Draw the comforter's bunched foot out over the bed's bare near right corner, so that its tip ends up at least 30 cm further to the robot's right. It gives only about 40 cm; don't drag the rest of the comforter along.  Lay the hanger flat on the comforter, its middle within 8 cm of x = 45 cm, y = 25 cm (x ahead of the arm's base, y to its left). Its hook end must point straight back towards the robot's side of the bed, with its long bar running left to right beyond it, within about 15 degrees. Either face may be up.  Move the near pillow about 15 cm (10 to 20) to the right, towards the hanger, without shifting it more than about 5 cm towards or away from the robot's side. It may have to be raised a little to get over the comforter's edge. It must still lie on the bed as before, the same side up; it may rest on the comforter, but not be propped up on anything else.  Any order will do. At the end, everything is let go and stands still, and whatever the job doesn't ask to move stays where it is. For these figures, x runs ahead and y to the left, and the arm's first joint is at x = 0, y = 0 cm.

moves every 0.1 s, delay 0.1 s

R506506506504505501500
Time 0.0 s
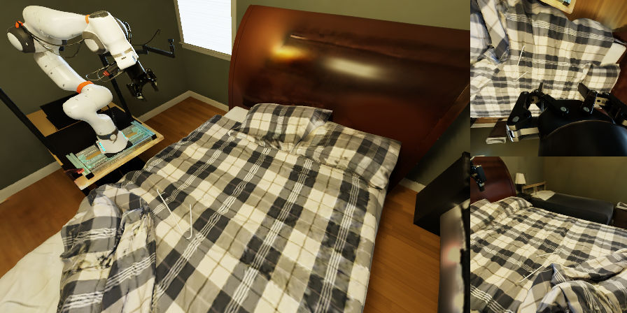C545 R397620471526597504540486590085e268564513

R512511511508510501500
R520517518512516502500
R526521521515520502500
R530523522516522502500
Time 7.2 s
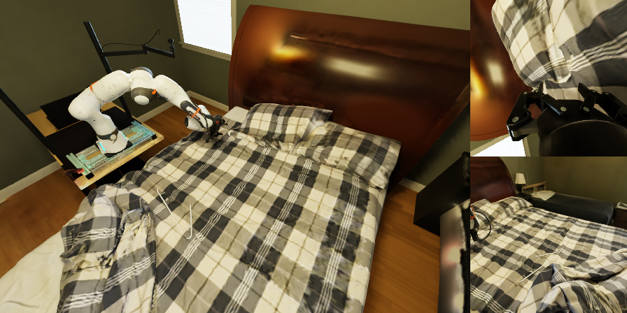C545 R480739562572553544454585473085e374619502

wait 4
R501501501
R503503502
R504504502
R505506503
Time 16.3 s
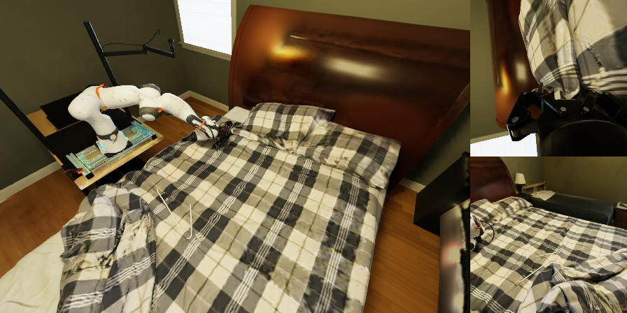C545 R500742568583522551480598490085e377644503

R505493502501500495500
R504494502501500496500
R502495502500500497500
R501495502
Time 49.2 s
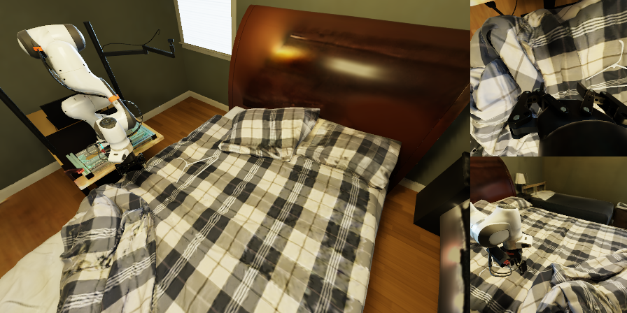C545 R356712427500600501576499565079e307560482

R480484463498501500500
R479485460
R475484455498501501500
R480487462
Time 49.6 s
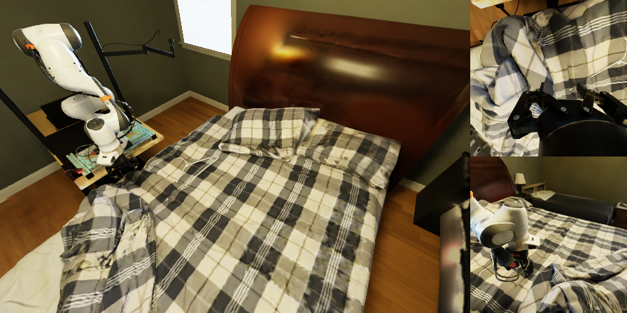C545 R351709420501600501577498563079e303559483

R478488460499500502505
R476489458499500502505
R472489453499501502500
R477492460
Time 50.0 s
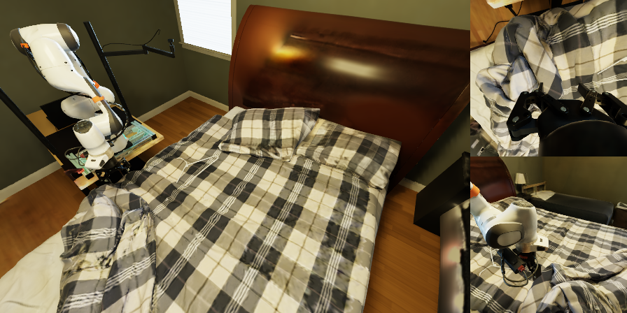C545 R344706411502600501578498562084e301559482

R476494459
R475497457499501503500
R471498452499501503500
R476500458499501503500
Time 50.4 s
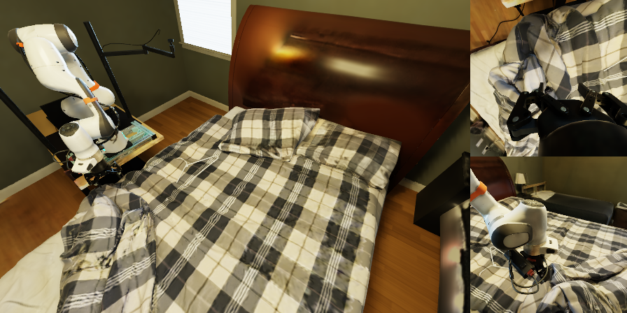C545 R336703401502600500579498561084e300559481

R477501459
R480502462
R481502463500501502500
R483502465
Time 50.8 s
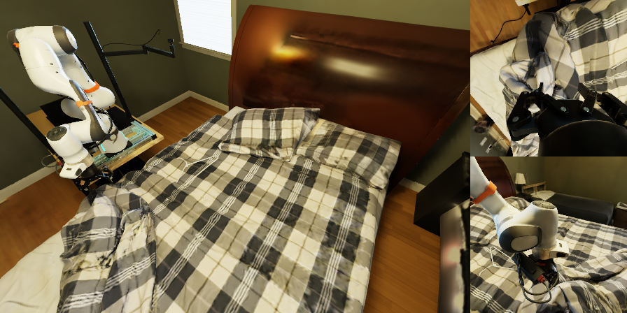C545 R330702394502600500580499560084e300560478

R485503468
R487503471
R489503474
R489503476
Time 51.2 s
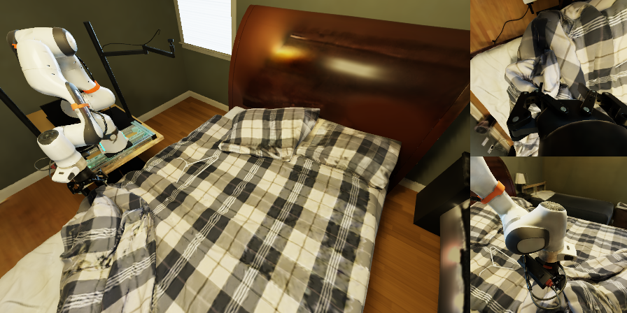C545 R327702390502600500580498560084e301561476

R489503477499501502500
R491503478
R491502478
R491502478
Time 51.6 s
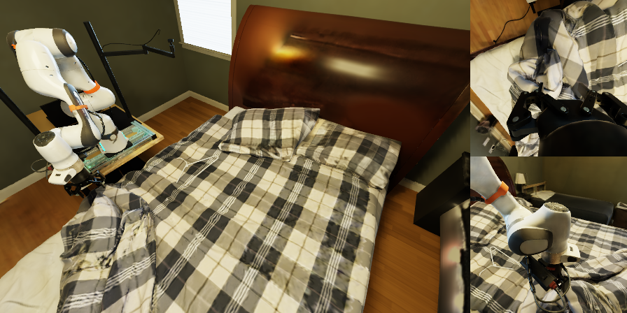C545 R325701387502600500580499560084e302561475

R492502480
R493503482
R494503484
R495503484
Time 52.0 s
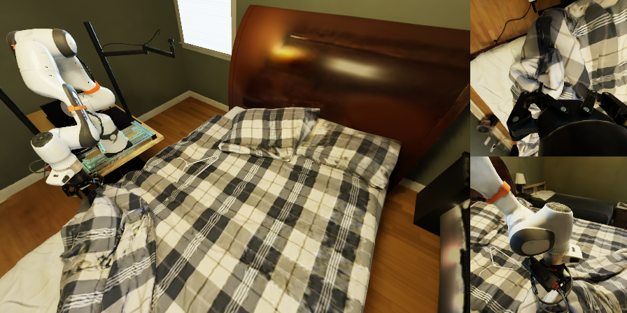C545 R325701386502600500580499559084e302561474

R495503484
R495503485
R495503487
R497503491
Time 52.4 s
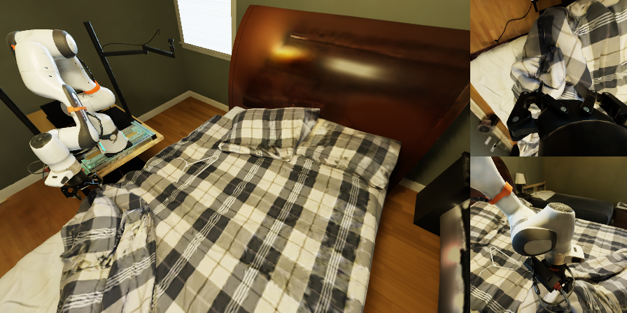C545 R324701384501600499580500559084e303562473

R499502495
hold
hold
R501498502
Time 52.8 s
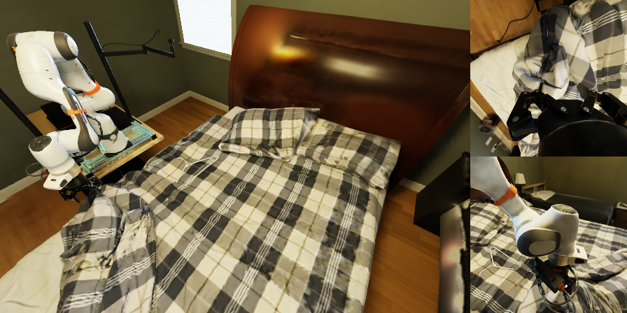C545 R323703382500600499581501559084e304562471

R501498502
R501498502
R501498502
R501498502
R501498502
R501498502
R501498502
R501498502
R501499502
R500500502
R500501502
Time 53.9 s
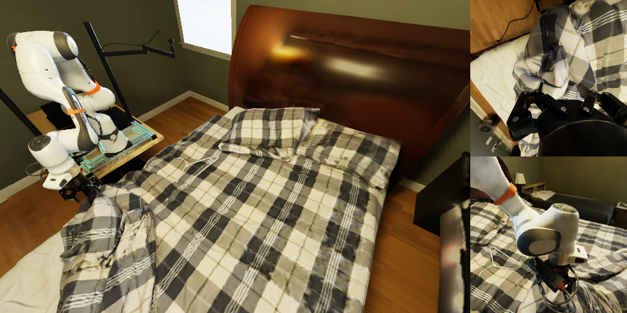C545 R323702382500600499581500559084e304562471

R500501502
R500501502
hold
hold
hold
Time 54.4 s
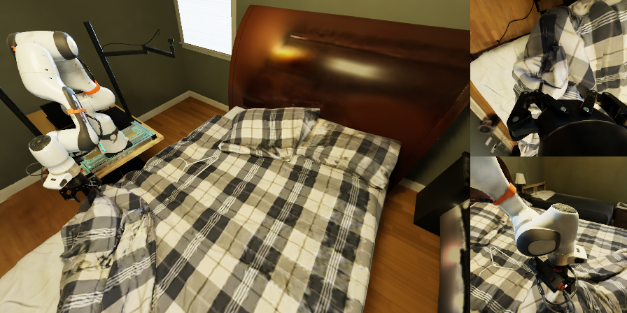C545 R323702382500600500581500559084e304562471

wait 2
R501511499500501500500
R502522499500502500500
R502536497500503501500
R502546495500503501500
R501543493500502502500
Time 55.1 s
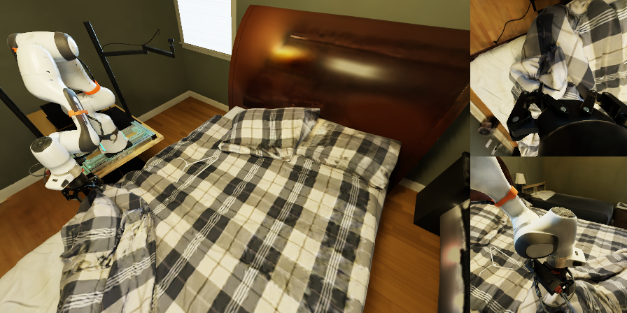C545 R324706384502600500582498557084e305563470

R499541492
R498535490
R498529489
R498526488
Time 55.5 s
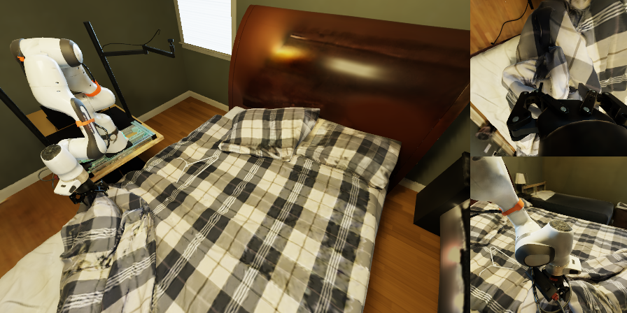C545 R324717385501600501583498556084e311567463

R498523488
R498521488
R499518488
R499517488
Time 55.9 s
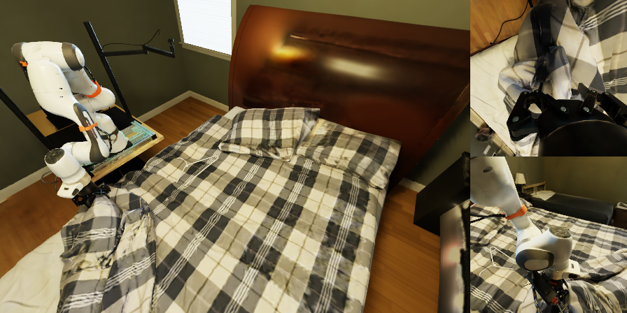C545 R324721385501600501583499556084e313569459

R499517488
R499517488
R499516489
R499514489
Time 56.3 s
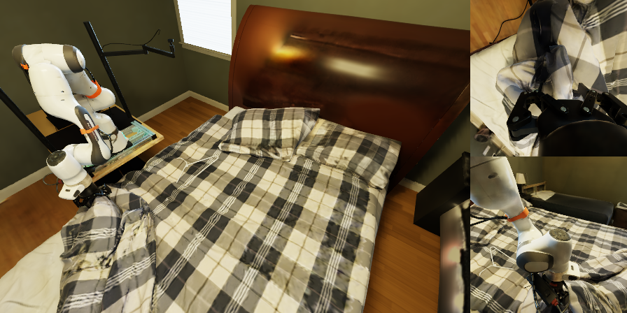C545 R324723385501600501583499556084e315570458

R499512489499500501460
R499510489499500501460
R499509489499500501460
R499508489499500501460
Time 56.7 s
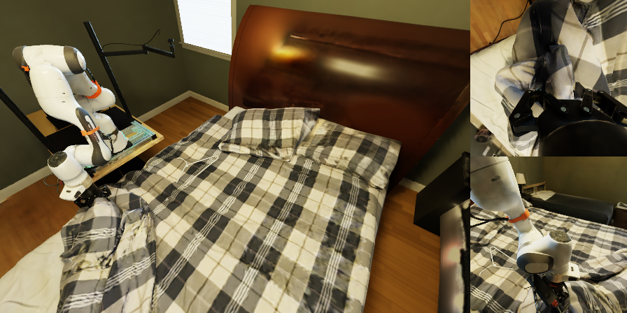C545 R324724385500600501583499556064e315571456

R500508490499500501460
R502508491499500501460
R503506494499500500460
R503504497499500500461
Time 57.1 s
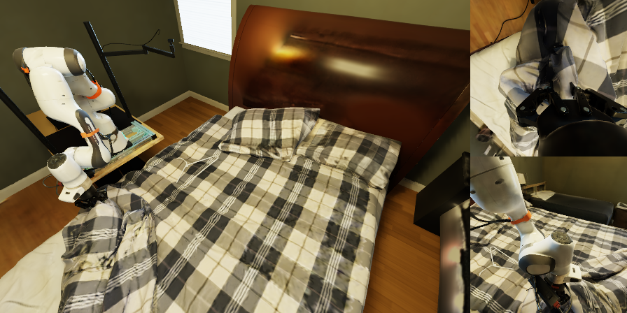C545 R324726382500600500583500556034e316572455

R501502500500500500465
R499501503501500500467
R499501503501500500467
R499501504501500500467
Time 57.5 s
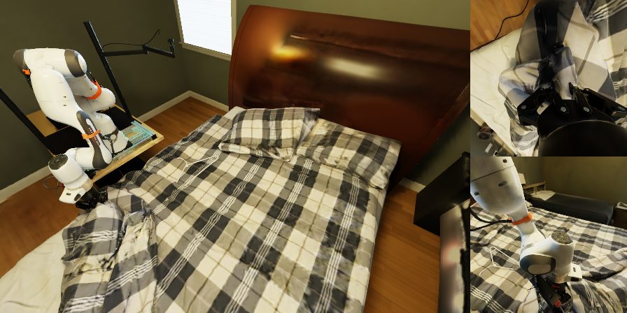C545 R324727382500600500583500556032e316573454

R499501504
R499501503
R499500503
R499500503
R499500503
R499500503
R499500503
R499500503
R499500503
R499500503
R499500503
R499499502
R500499502
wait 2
R494498494
R489497487500498500490
R480496475500496500490
R473494464500495500490
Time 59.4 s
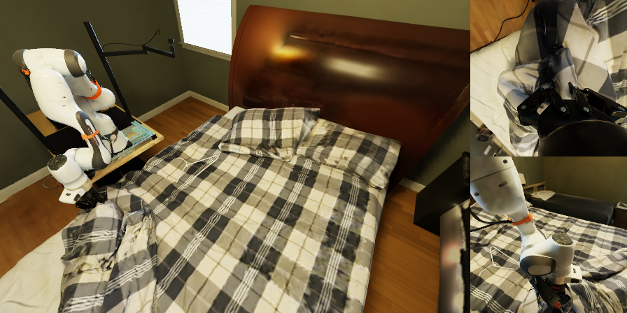C545 R322727381500600501582500557032e315573453

R469494454499494500490
R468495448498494500490
R476496452498494500490
R477497450497494501490
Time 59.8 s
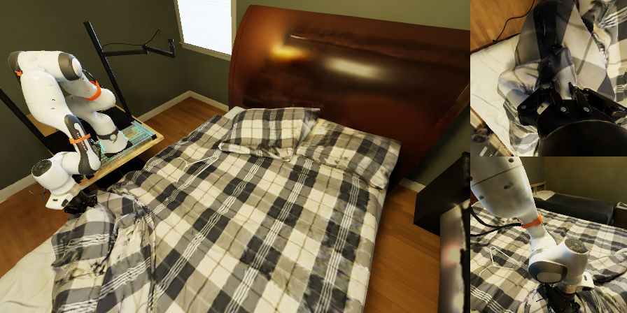C545 R313726375501600502580498560032e312574450

R478497448497494501490
R479497449497494501490
R476497446497494501490
R473498444497493501490
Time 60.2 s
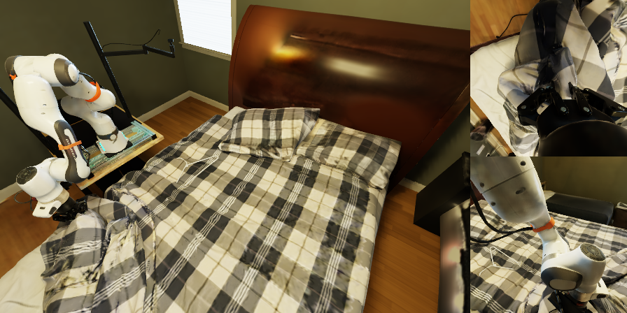C545 R306726366501600502577498563032e310577445

R474498446497494501490
R473498445497493501490
R472498444498493501490
R474498446498494501490
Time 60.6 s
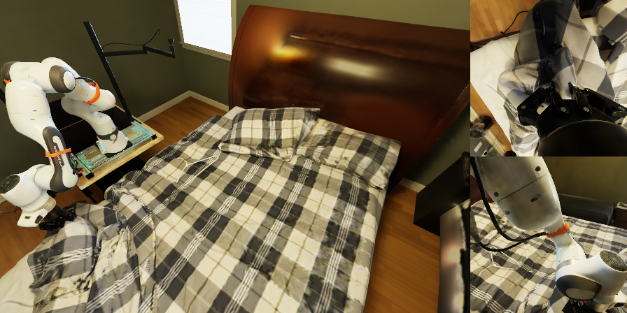C545 R297726354501600502574498568032e307582439

R473498445498494501490
R472499444497493501490
R474499447497494502490
R472499446498493502490
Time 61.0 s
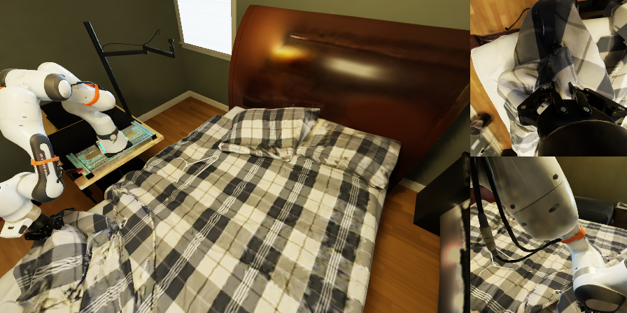C545 R289726344502600502570497571032e303587434

R471499445498493502490
R473500447498494502490
R471500445497494502490
R471500445498494502490
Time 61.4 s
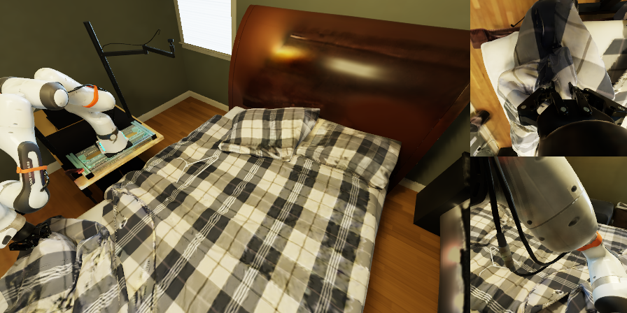C545 R282726335502600502567497574032e300593429

R472500447498494502490
R474501449498494502490
R478501454497495502490
R482501459498496502490
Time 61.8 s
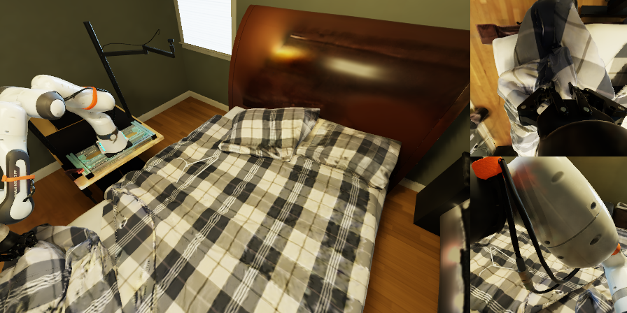C545 R274726325502600502563497578032e296600425

R486501464498497502490
R488501468498497502490
R490501471498498502490
R491501474498498503490
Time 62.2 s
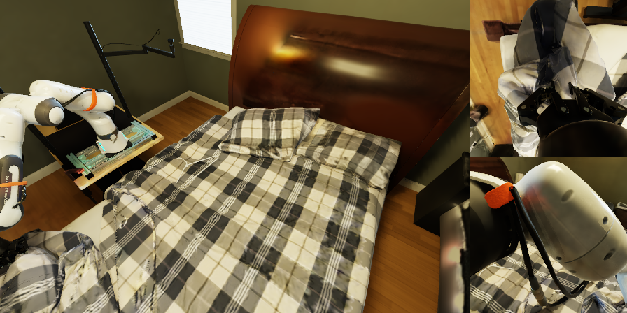C545 R270726319502600502560497580032e293606422

R492501476498498503490
R492501477498499503490
R492501478498499503490
R492501479498499503490
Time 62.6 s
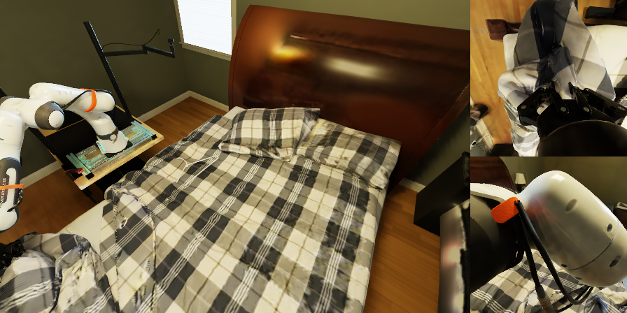C545 R268726316502600502559497580032e292609420

R493501481498499503490
R495501483498499502490
R496501485498500502490
R497501486498500503490
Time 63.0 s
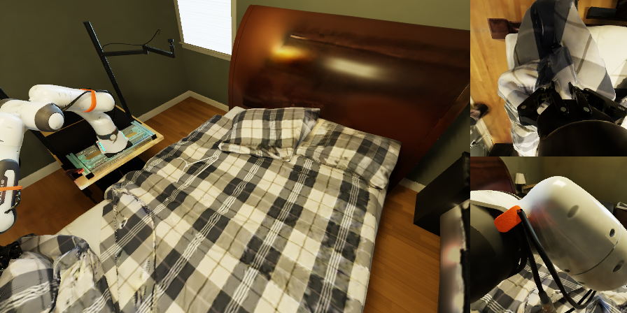C545 R267726315502600502559497581032e291611420

R498500487498500503490
R498500487498500503490
R498500488
R498500490
